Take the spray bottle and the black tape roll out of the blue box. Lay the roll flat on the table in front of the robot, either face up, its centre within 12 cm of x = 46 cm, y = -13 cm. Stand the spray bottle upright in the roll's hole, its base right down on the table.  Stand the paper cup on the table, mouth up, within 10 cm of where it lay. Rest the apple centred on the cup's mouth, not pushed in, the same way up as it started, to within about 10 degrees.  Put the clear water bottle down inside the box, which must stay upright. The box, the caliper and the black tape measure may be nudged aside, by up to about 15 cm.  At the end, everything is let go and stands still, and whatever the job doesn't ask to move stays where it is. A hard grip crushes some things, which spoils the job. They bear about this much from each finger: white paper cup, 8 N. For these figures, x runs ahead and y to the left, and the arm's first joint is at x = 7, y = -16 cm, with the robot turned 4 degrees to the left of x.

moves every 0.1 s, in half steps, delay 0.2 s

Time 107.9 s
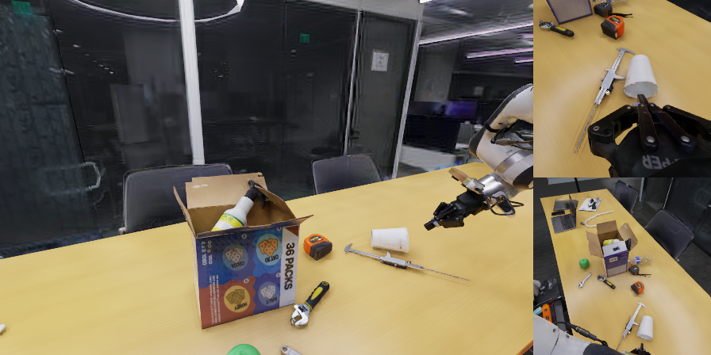C519 R629606440429568519525498597000e628490342

R500492520498506508500
R500490518498506506500
R498488516500504506500
R498488514500504506500
R500490510500504506500
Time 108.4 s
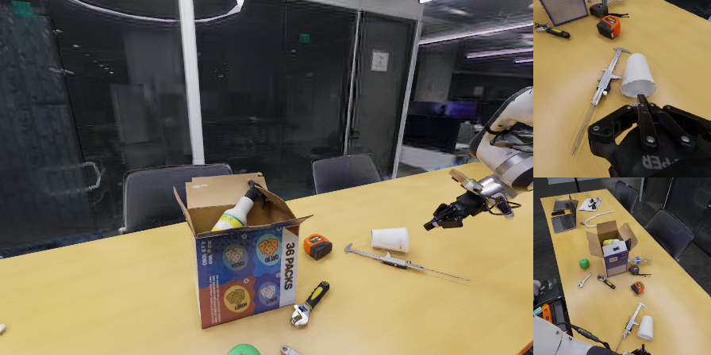C519 R630607441429568520527500596000e629491343

R500494506
hold
hold
hold
hold
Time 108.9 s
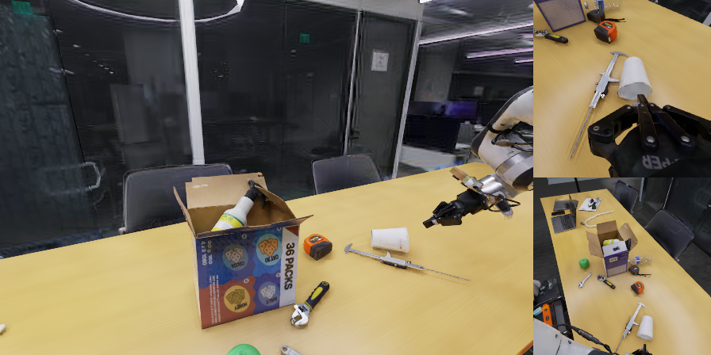C519 R630605443428566522529500596000e630492343

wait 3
R488526506
R474552512
R462574516
R456590520
R452596524502502494500
